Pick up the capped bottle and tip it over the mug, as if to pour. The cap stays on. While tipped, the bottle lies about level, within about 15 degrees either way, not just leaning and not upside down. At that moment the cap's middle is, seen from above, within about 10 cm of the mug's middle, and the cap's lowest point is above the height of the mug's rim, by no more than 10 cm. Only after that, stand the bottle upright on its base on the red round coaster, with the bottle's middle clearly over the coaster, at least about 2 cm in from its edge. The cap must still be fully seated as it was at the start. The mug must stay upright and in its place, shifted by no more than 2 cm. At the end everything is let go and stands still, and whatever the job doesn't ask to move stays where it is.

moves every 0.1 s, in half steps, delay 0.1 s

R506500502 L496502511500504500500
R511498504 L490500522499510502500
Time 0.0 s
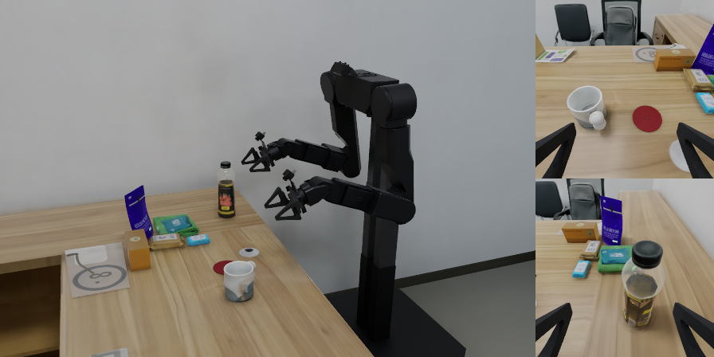C520 R481671750413536466464501593099e587680803 L505672639412536469467501594099e619683667

R534500512 L476508561501526504500
R555498520 L466518594503538503500
R566494524 L462534616502546501500
R563492525 L459536625503550503500
R548488521 L456538629504552501500
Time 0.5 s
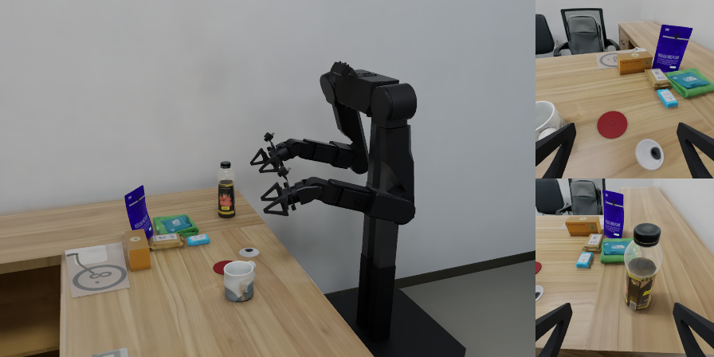C520 R491673753414537466464501593099e597677807 L498674660405530496495498600099e617683666

R534490517 L452536627502552501500
R514488509 L449528624501552504500
R504490506 L451532625501552504500
R499492504 L452538625501552503500
R499492504 L451538625502552501500
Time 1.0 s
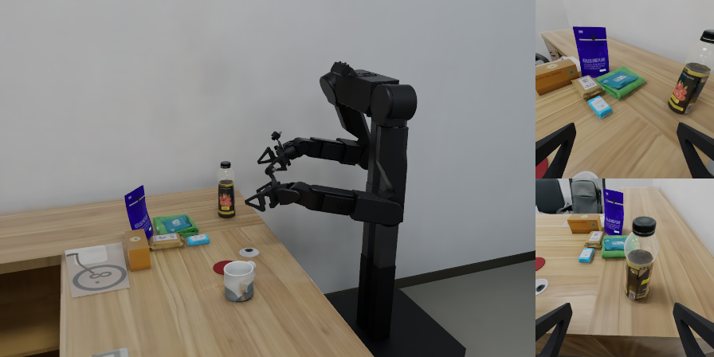C520 R497673755414537466464501593099e604674809 L487681694412524541542498591099e604682661

R499492504 L449536624502552501500
R499494502 L446532631504552501500
R499496502 L450532620502546501500
L456534605498540499500
L469530568497528497500
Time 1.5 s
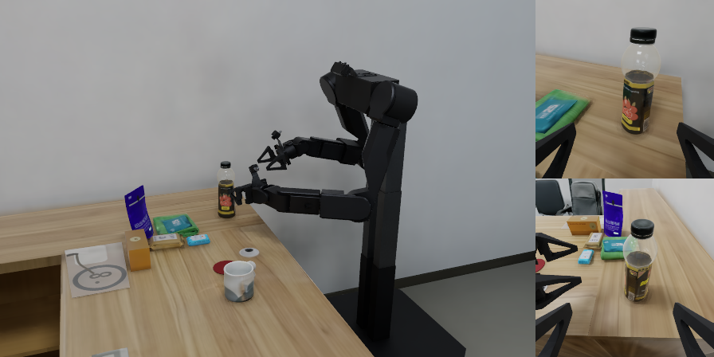C520 R497672756413536466464501593099e604674809 L476686725438517576577499563099e578676659

L479524539495516496500
L491516512496506499500
L499512504
L499502504
hold
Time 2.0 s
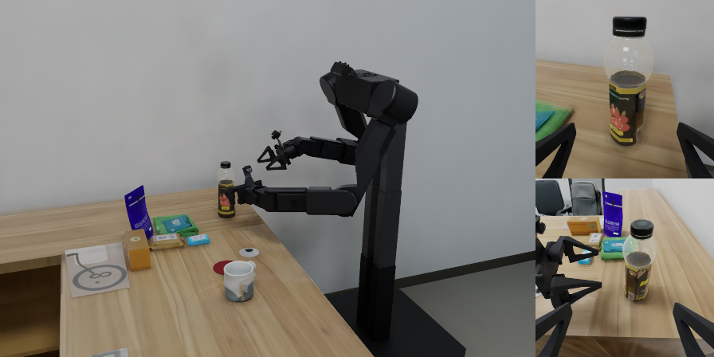C520 R497672756413536466464501593099e604674809 L473689732446519582583499556099e567672661

hold
hold
hold
hold
hold
hold
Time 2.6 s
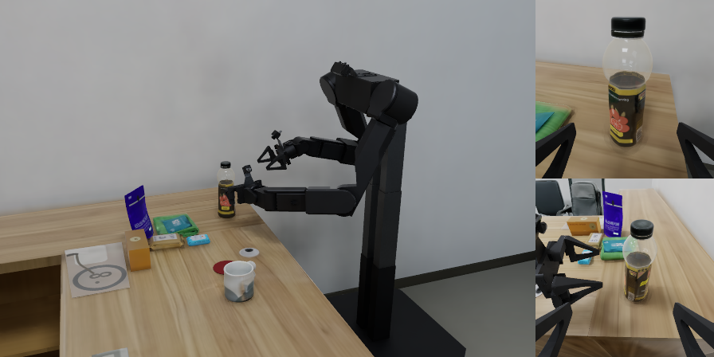C520 R497672756413536466464501593099e604674809 L473689733446519582584499555099e566672661

hold
L495504507
L491506514
L481512534
L472518549
L468522559
L466524558e443470533
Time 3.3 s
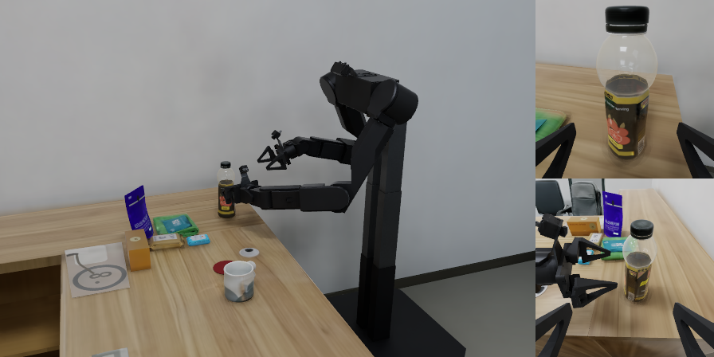C520 R497672756413536466464501593099e604674809 L468692740446518582584501555099e561670666

L470524547e448468526
L475522540
L480516531
L484514526
L490510511
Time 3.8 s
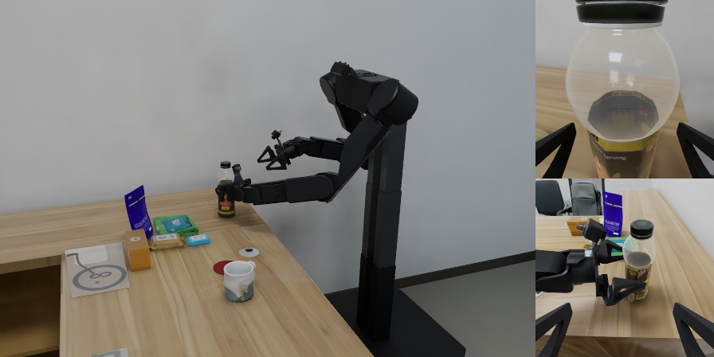C520 R497672756413536466464501593099e604674809 L462695752447518583584500554099e550663674

L493508502
L499506497e492492493
Le492492493
L499500496
L497500490
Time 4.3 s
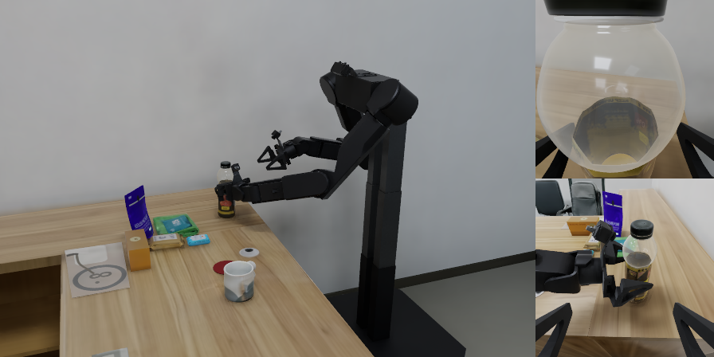C520 R497672756413536466464501593099e604674809 L461695755447519583584499554099e547661675

L497502490
L499502491
L499502491
L498502493
hold
hold
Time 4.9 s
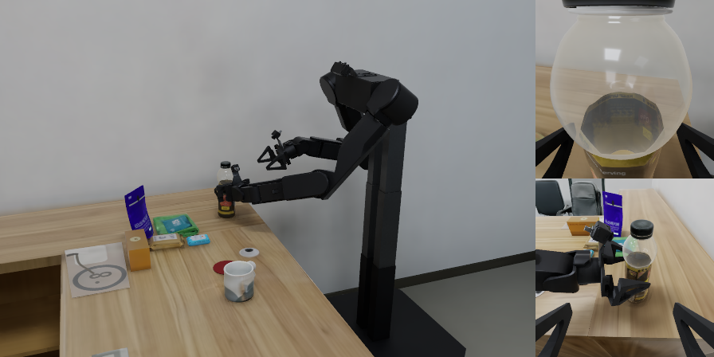C520 R497672756413536466464501593099e604674809 L461696754447519582584500554099e547661675

hold
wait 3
L499498502500500500460
L499498502500500500460
L499498502500500500460
L501498503500502500460
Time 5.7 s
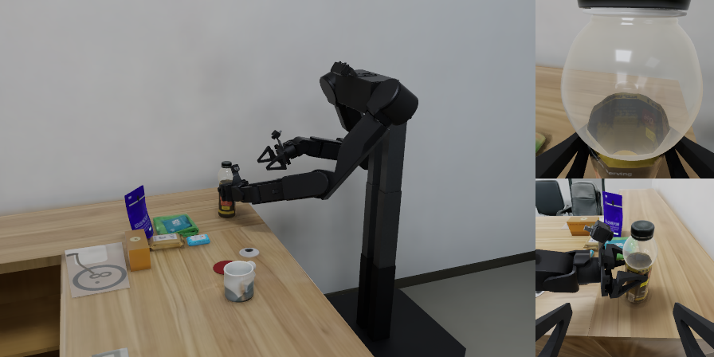C520 R497672756413536466464501593099e604674809 L460696754446519582584500555066e547661675

L501498503500502500460
L500500500500500500460
L498490499
L499480502
L501458496
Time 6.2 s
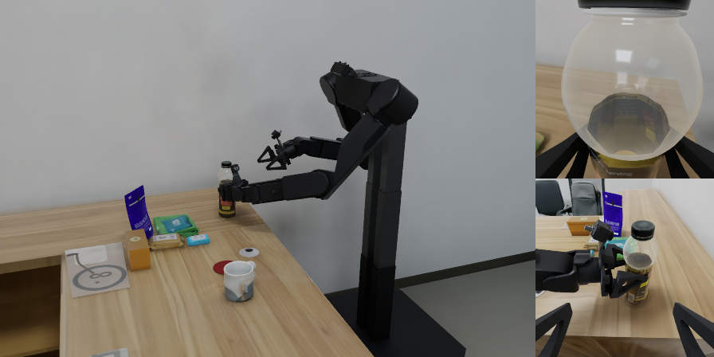C520 R497672756413536466464501593099e604674809 L461696754447520582584499554066e547661674

L502436488
L501428473504500506490e514504461
L507436464505500504490e513502454
L510468467498502506490
L507478479
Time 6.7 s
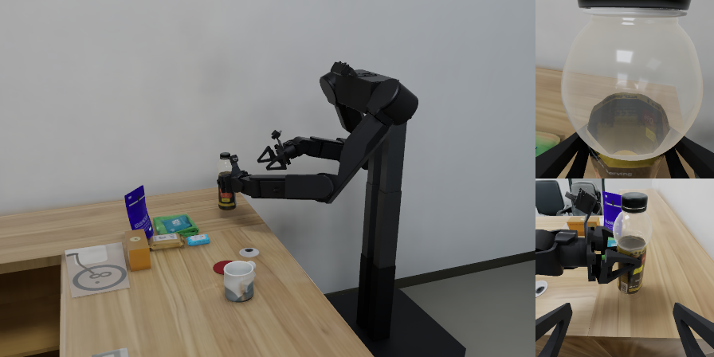C520 R497672756413536466464501593099e604674809 L461685748446521582583498555066e549662668

L506486496
L506486506
L506490506
L504492506
L504492506
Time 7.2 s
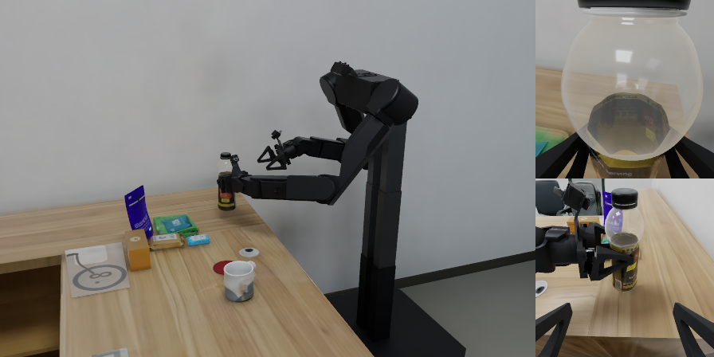C520 R497672756413536466464501593099e604674809 L461684745446521582583499555066e550662665

L504492506
L502492505
L501496503
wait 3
L502498488500498500490
L504498478500494500490
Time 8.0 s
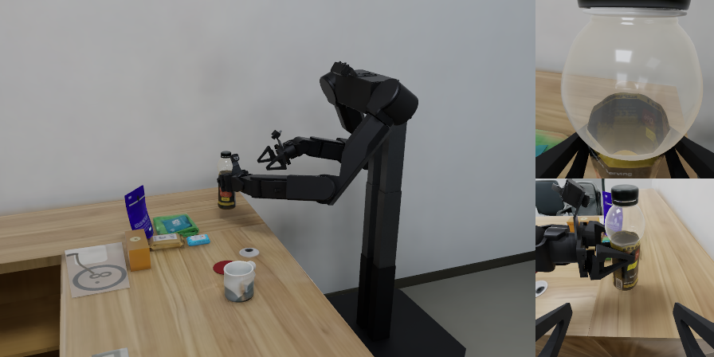C520 R497672756413536466464501593099e604674809 L461682746447520582584500555066e551663664

L507498439502482501490
L510506395501472498490
L516510361500466500490
L518502356499464502490
L519492360504464501490
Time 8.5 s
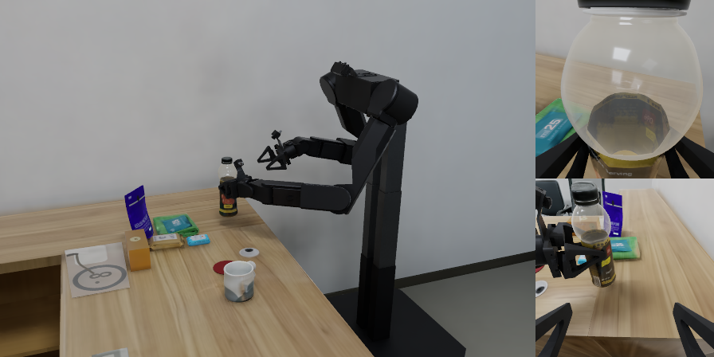C520 R497672756413536466464501593099e604674809 L463684725431521570571499570066e564669656

L520488363509464503490
L519492360523464502490
L520500356534464500490
L519508354544462497490
L520508352553462494490
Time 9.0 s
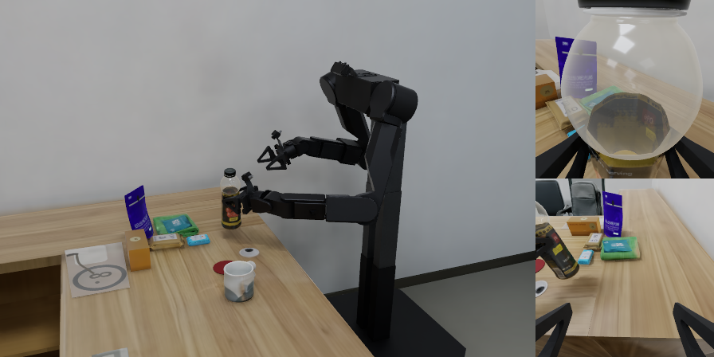C520 R497672756413536466464501593099e604674809 L468681691413508548546481587066e584674648

L520514352553464487490
L519518347552466485490
L519522347554468481490
L521526348555470477490
L519524364553474477490
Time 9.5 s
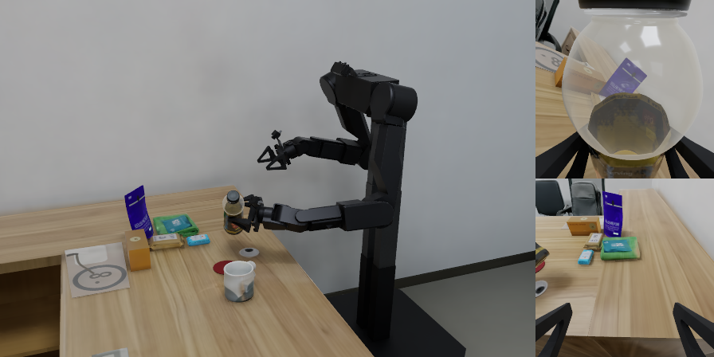C520 R497672756413536466464501593099e604674809 L472680656403499522517432572066e596677648

L519518377554478479490
L516512408554486486490
L513510430553492489490
L506512460553496494490
L502514477552496498490e487512536
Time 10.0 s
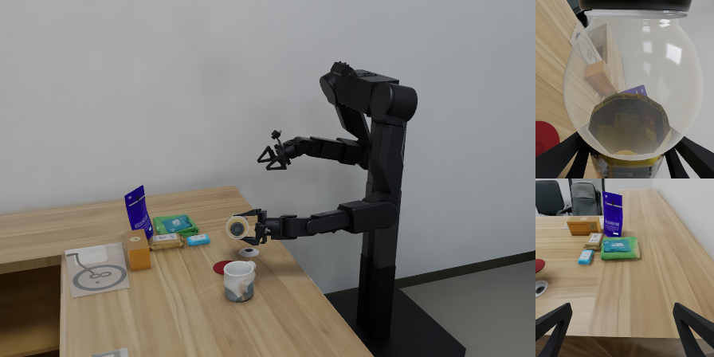C520 R497672756413536466464501593099e604674809 L476682633401504512499404529066e598678649

L495510496544498501490e483514541
L494506500539498504490
L496504494523498500490
L497504490511498500490
L495502496506500500490
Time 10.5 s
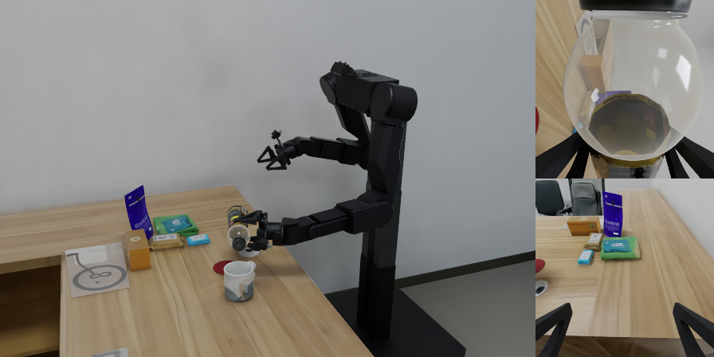C520 R497672756413536466464501593099e604674809 L477683632401500511499400497066e597680655

L494504498
L494504498
L496504499
L496504499
L496504499
L498502499
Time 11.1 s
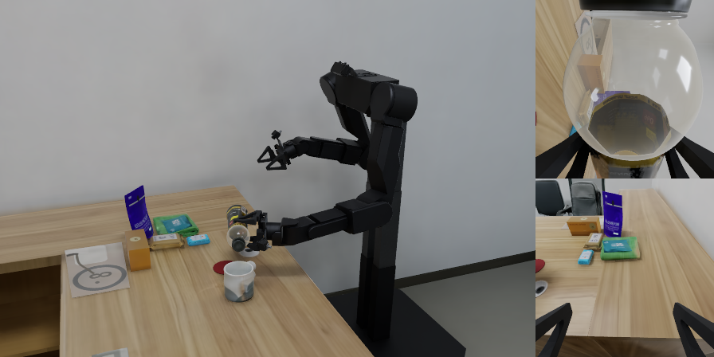C520 R497672756413536466464501593099e604674809 L476683632401500511500400495066e596680655

L499502497
hold
hold
hold
hold
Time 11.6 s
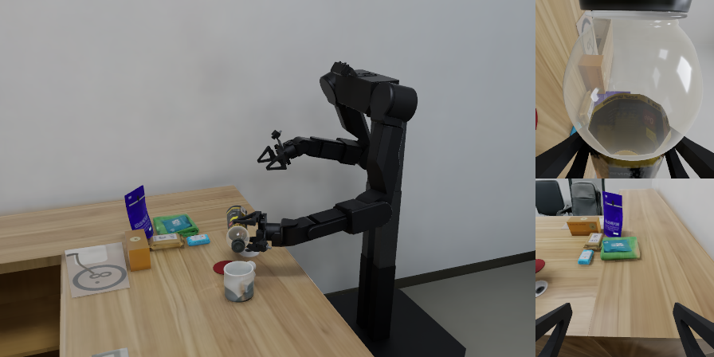C520 R497672756413536466464501593099e604674809 L476684631401500511499400495066e596680655

L500498500494500500490
L500498500489500500490
L499502504470500495490
L498504506454500492490
L495502513445504493490
L494496511437502492490
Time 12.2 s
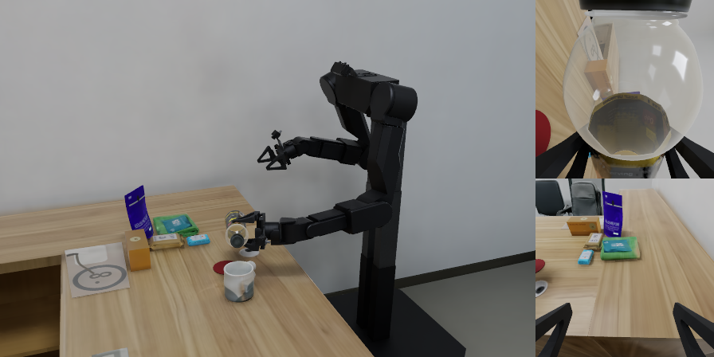C520 R497672756413536466464501593099e604674809 L475685632401505510497402517066e596679654

L489494517437502492490
L485486524436504494490
L483484524436504494490
L484482520436502494490
L486484522436500496490e490492486
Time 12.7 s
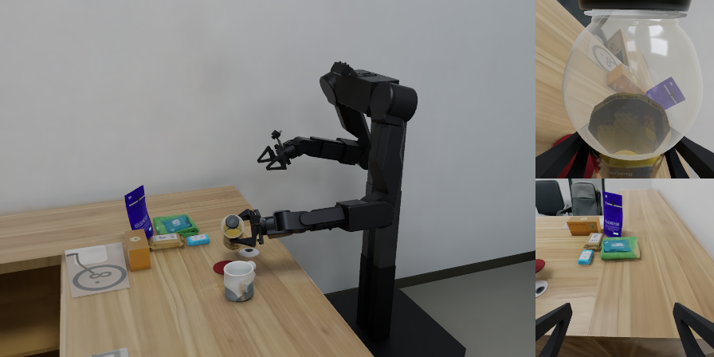C520 R497672756413536466464501593099e604674809 L472687635402518502488427567066e596677647

L485484524437502496490e489494490
L484488526440502495490
L482490525437500496490
L484500526443500499490
L485512524448500496490
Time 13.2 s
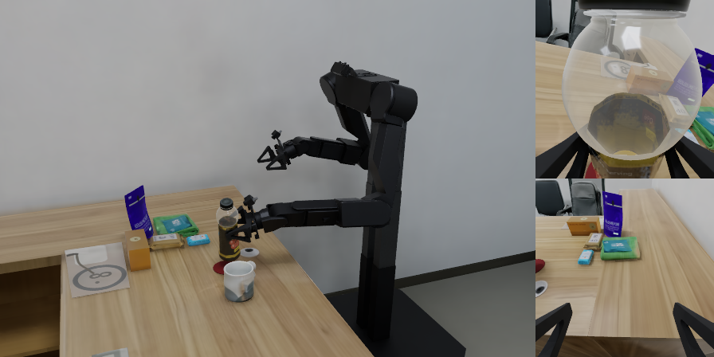C520 R497672756413536466464501593099e604674809 L468686640403521488483475595066e592675645

L489530519463500495490
L489540517480500497490
L497544508489500496490
L498540512
L498528506
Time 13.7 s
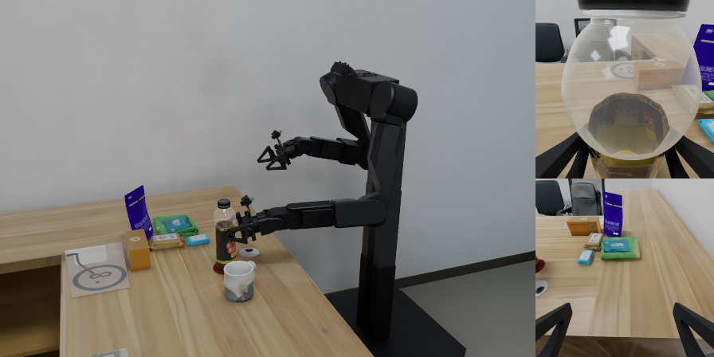C520 R497672756413536466464501593099e604674809 L465692642403519483482498598066e589674645

L499524504
L500514506
L499512508
L501510509
L501510509
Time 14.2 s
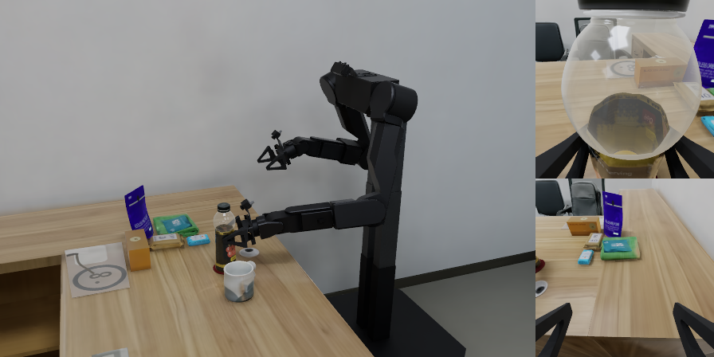C520 R497672756413536466464501593099e604674809 L465695642403519483482498598066e588675646

L501510509
L501510509
L502510507
L502510505
L502510505
L502508505
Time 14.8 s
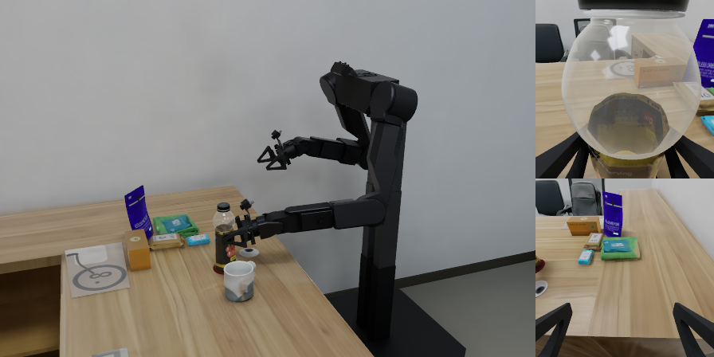C520 R497672756413536466464501593099e604674809 L465695642403518483482499598066e588674646

L502508505
L501506503
L501504503
L501504503
L501502503501500498535
L499502502501500498535
L500500500500500500530
L501494492499498502510
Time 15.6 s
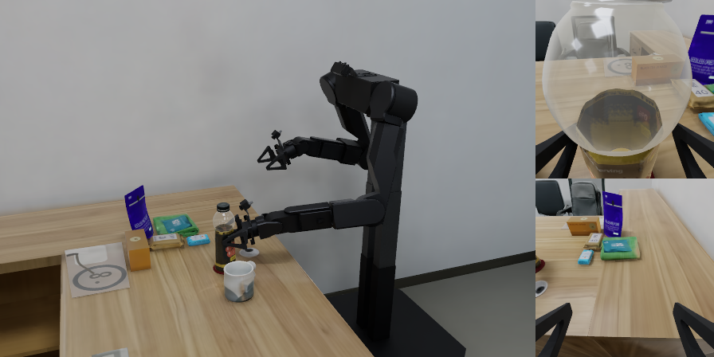C520 R497672756413536466464501593099e604674809 L465696644403520484483499599094e587674646

L502494488
L502494490
L502494494
L508494496
L515494499
L540486506
L561478507
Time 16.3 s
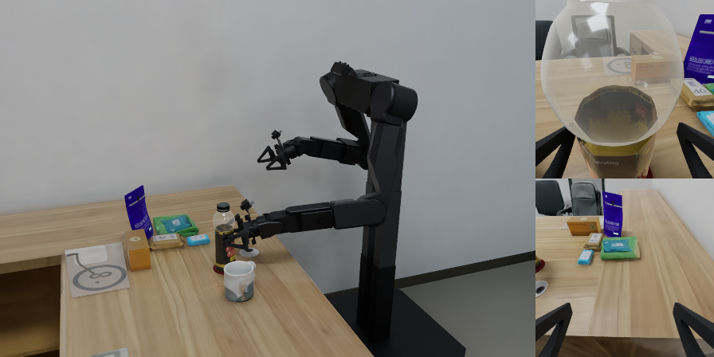C520 R497672756413536466464501593099e604674809 L466696645403520484483498599099e590675646

L576466506
L580458508
L572448511500500506500
L566450511
L542458507
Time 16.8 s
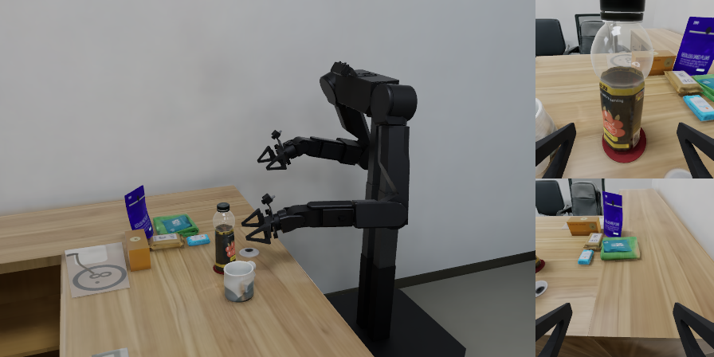C520 R497672756413536466464501593099e604674809 L484691647404521483482498598099e606677646

L525468503
L510480497
L506484496
L504492495
L504494495
